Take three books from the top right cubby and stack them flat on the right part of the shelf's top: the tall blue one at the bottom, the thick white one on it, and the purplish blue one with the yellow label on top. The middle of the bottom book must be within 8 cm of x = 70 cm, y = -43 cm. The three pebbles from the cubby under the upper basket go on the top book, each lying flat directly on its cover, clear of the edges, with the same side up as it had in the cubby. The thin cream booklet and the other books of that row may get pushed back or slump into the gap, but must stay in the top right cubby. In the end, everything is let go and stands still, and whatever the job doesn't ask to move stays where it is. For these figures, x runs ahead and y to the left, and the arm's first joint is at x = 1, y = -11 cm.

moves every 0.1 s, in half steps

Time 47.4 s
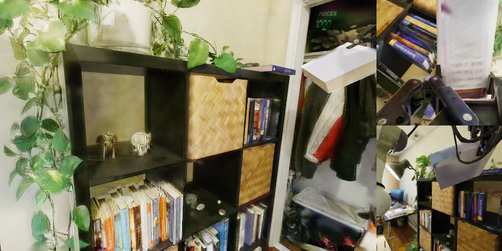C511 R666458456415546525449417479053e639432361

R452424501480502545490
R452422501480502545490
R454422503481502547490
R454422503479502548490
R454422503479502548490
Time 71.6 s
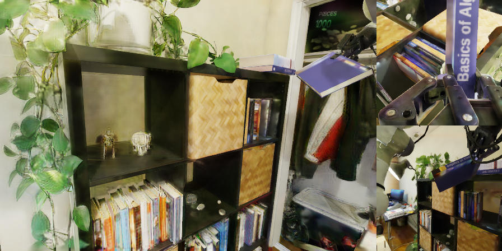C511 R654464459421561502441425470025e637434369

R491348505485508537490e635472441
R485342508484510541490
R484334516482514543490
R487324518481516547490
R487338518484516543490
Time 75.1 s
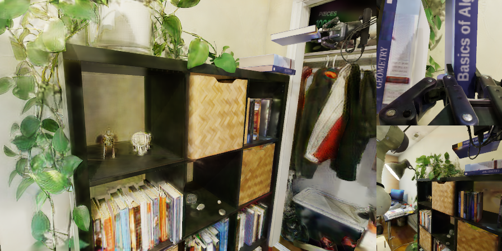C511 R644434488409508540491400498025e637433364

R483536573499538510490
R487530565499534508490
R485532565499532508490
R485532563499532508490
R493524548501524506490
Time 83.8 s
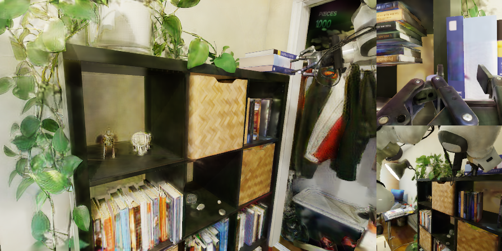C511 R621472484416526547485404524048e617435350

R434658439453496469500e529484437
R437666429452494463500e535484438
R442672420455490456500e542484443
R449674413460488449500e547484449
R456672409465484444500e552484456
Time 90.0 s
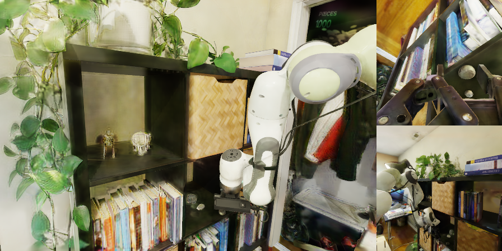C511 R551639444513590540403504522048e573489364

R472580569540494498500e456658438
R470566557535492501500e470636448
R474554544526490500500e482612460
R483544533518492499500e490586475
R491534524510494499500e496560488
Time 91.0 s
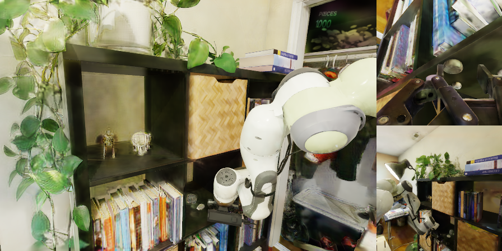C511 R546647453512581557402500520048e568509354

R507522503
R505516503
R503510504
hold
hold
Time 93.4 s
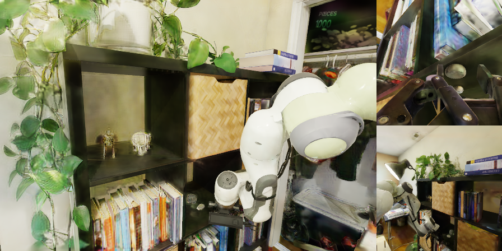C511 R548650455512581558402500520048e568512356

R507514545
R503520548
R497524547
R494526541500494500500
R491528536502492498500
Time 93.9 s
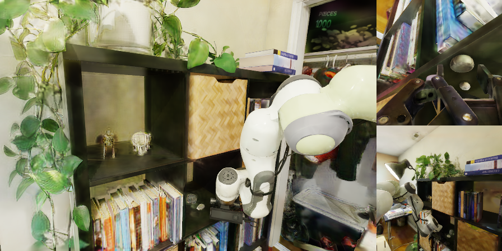C511 R550650461512582557403499522048e569512361

R492526527502492498500
R491528524502492498500
R491530520502492498500
R491532520502492498500
R491534522502492498500
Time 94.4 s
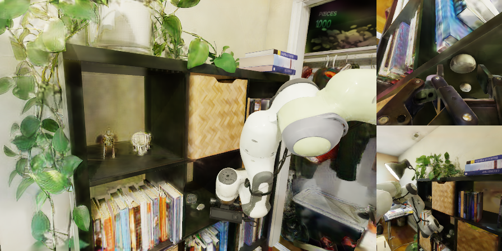C511 R550652464512582556402499522048e570514364

R491532520502492498500
R492528515504492497500
R492524513504492497500
R491520509504494497500
R489516510504494497500
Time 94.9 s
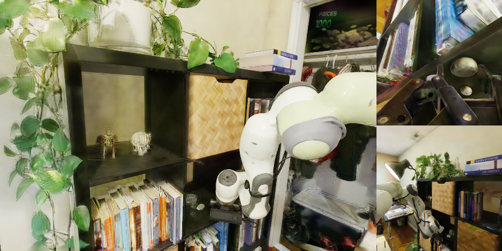C511 R550654465512582556402499521048e571516365

R489514510502494498500
R494514511502494498500
R498510510
R501504510
R501500506
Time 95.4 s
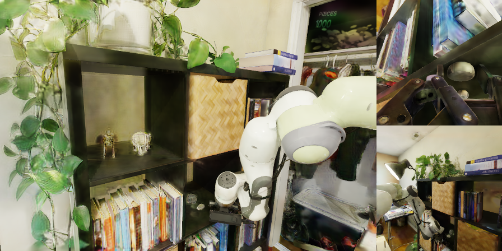C511 R549656465511581557402500519048e571519365

R500500500
hold
hold
hold
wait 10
R502500498500502500460
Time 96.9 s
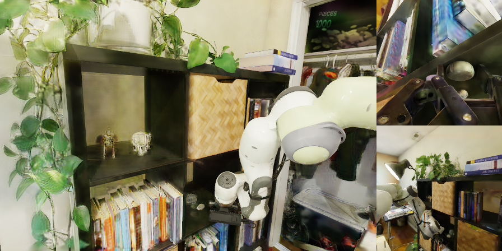C511 R549656466511581557402500519046e571519365

R502500498500502500460
R502500498498502500460
R503496495498502500464
R503496495498502500464
R503496495498502500464
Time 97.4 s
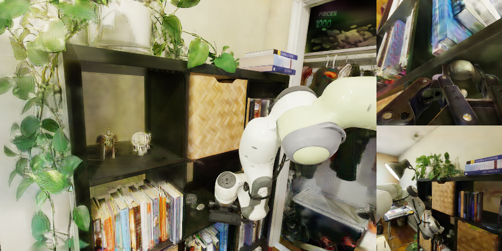C511 R549656466511581558402500518035e571518365

R505472493
R507448491
R501434465
R489424443
R487434443
R491428425490500503490
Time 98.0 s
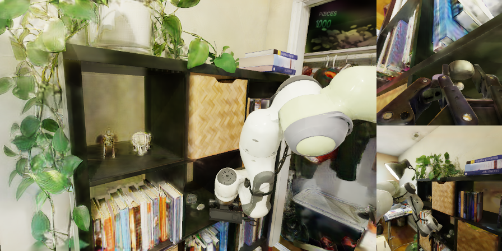C511 R547649459511581557402501517035e569510361

R497422411482500505490
R507402408469498507490
R510386405456496506490
R511368411451492507490
R512352419449488510490
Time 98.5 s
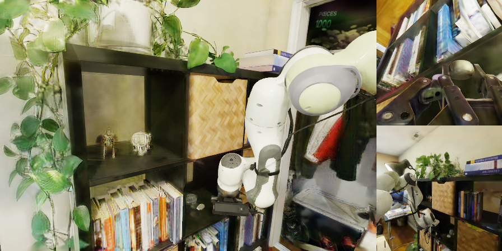C511 R548636443508592540401503512035e575486365

R510336430457482510490
R509368450471486508490
R509366450475482508490
R506364447479478507490
R502352445481470509490
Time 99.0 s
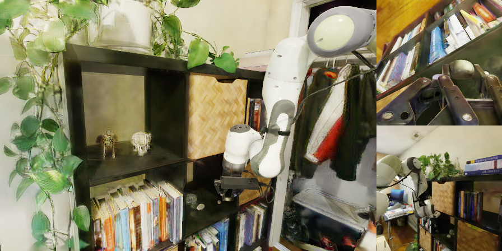C511 R546616435498597525400499499035e592462375

R507334454485466510490
R516324461489464510490
R531324467497462507490
R542330468501460506490
R554338468508460501490
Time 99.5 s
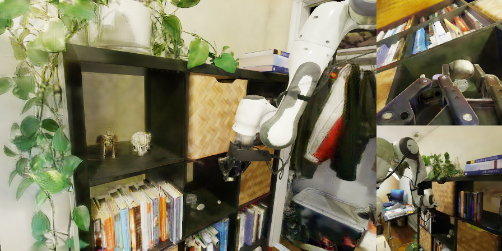C511 R546587428486597519405492470035e617442371

R562346469512458498490
R569352472516458498490
R573354473518458497490
R567370476518464497490
R562384479516470498490
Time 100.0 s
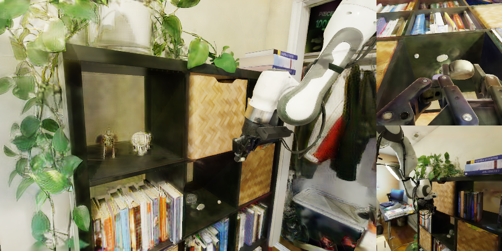C511 R554566424482595524416498446035e633432357

R546420485510482499490
R531448491504492501490
R519472495
R512484500
R507488503
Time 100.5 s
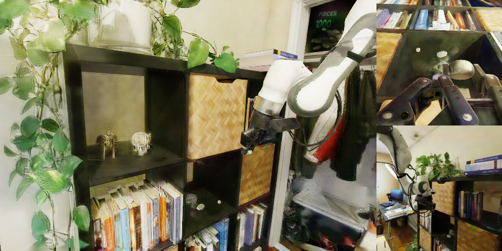C511 R558560422481595526420500440035e641429348

R505486505
R503486506
R503488504
R502492502
R502496500
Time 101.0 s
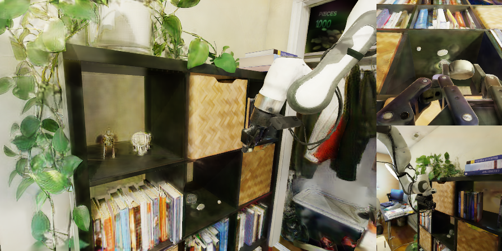C511 R559558423480594526419499442035e642429347

hold
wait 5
R510480513502502500490
R522460523504504499490
R540426540506510501490
R554398553507512503490
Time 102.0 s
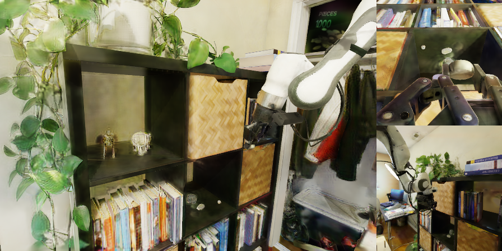C511 R562553426481594527417500444035e646429344

R564378561509514503490
R568368563509514503490
R568366563510516502490
R568368565510516502490
R571370566510516502490
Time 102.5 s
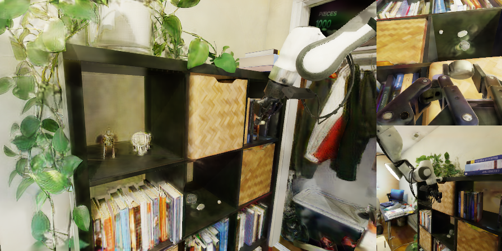C511 R576528438481592534412500453035e660430332

R573372570510516502490
R574372574510516501490
R574372574510516501490
R572372576512516500490
R572372578512516498490
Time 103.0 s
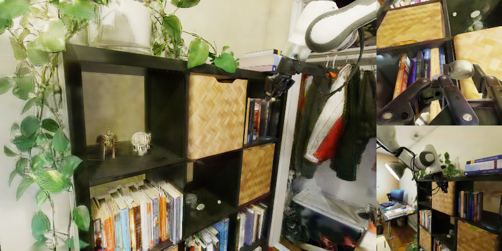C511 R587508447481590540408498461035e667432326

R575374580512516498490
R575374582512516496490
R575374584512518496490
R575372584511518494490
R575372584511518494490
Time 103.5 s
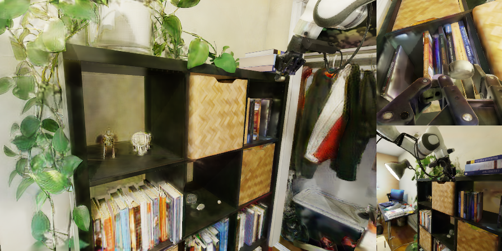C511 R600485459483587546405497469035e669433324

R575372586511518494490
R576372588511518494490
R574374592511520494490
R575376594509520495490
R573376596509520493490
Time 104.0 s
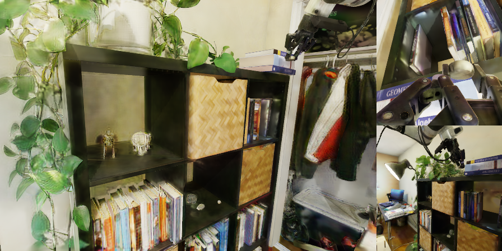C511 R614462469485584552402496478035e669432326

R568380603509520493490
R563386608509520493490
R549406614507516493490
R536426618505514493490
R520448606503510493490
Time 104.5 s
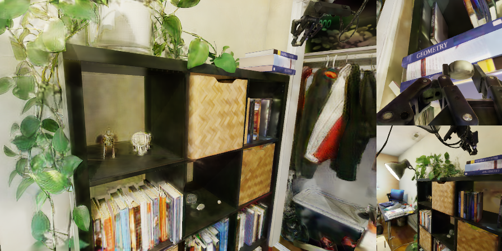C511 R625445483489582557401497486035e663430336

R507464612503508493490
R497474616503506493490
R495478616501506494490
R492486621501506494490
R488490625501504494490
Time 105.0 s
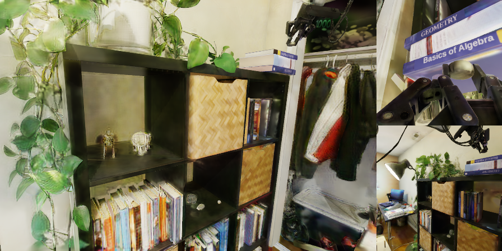C511 R626442499490581557401496488035e655429349

R485494630501504494490
R487496605503504493490
R489498603503504491490
R490498597503504491490
R493498592503504491490
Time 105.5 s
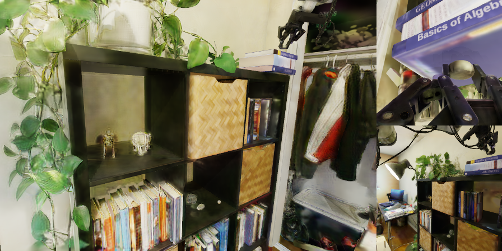C511 R624442513490581557401496488035e645432363

R497500587501504492490
R500500571501504492490
R502510554501504494490
R502518542503504493490
R503524534501504494490
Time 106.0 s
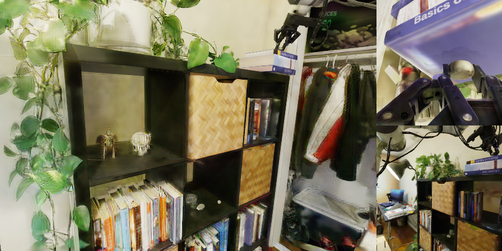C511 R623444520491582557401497489035e641434371

R504524530503504495490
R506522529503504495490
R506524527503502495490
R506526527505502495490
R504528528506502497490
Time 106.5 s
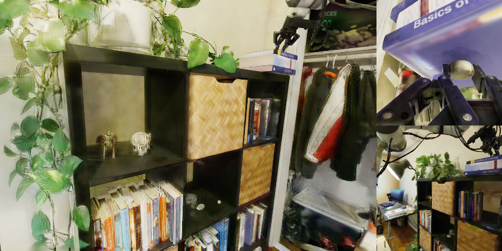C511 R623446521492582556401498489035e640435371

R504524526506504497490
R504518524506502497490
R503512522506502497490
R503508520506502497490
R503506520506502497490
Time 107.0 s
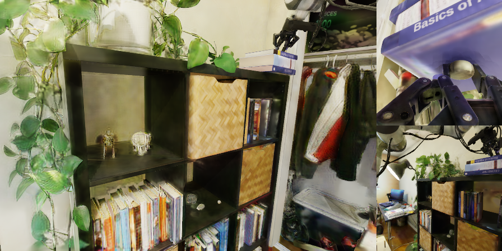C511 R623448522492582556401498489035e640435371

R503506520506502497490
R503508518504502497490
R502506514
R501504510
R503500506
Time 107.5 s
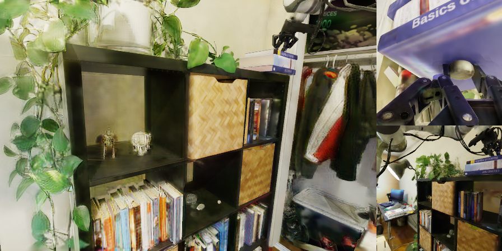C511 R623449524492581558401498489035e640435372

R505500503
R504500501
hold
R500500502500502498514
R500500500500502498514
